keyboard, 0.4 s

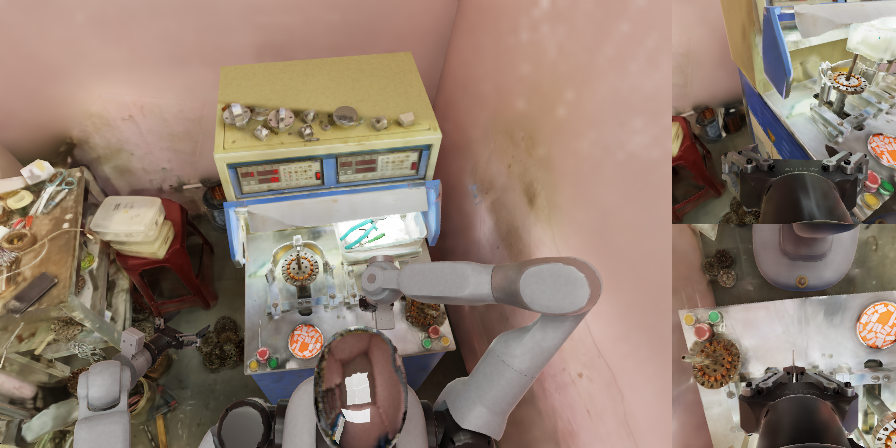R 101 1084 424, -1 99 17, -100 -1 -4, 4. L -402 1062 393, 34 60 72, 91 -2 -41, 101. Camera 1226, 0 83 56, 100 1 0

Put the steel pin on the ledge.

R> a3 f46 s8 i1 q2 x4
